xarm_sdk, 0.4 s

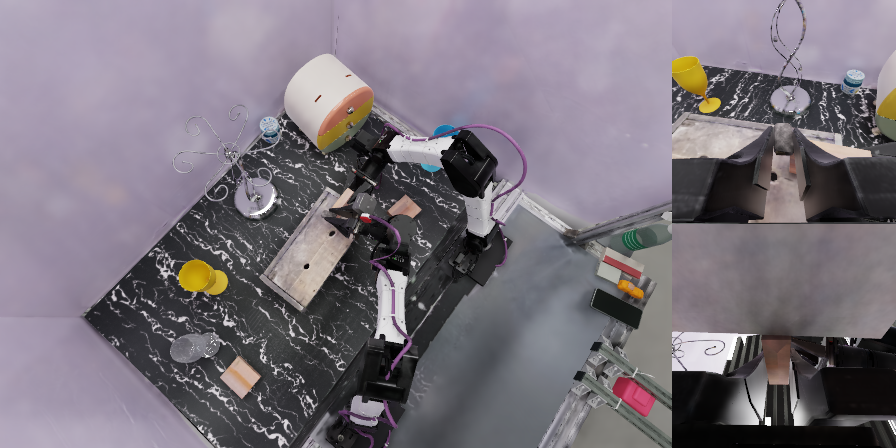R 378 -122 184, -3 100 -8, -100 -3 0, 21. L 372 -45 238, 97 26 0, 26 -97 -1, 22. Camera 207 161 1056, 16 -23 -96, -79 -62 1
right.set_servo_cartesian([378.5, -121.8, 184.5, 178.9, 85.7, -89.5])
right.set_gripper_position(194)
left.set_servo_cartesian([372.0, -45.2, 238.4, -102.1, -89.2, -62.8])
left.set_gripper_position(209)

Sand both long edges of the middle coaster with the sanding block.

right.set_servo_cartesian([378.1, -119.6, 184.6, 181.4, 85.8, -86.7])
right.set_gripper_position(0)
left.set_servo_cartesian([360.7, 18.6, 257.5, -10.8, -89.5, -174.1])
left.set_gripper_position(0)
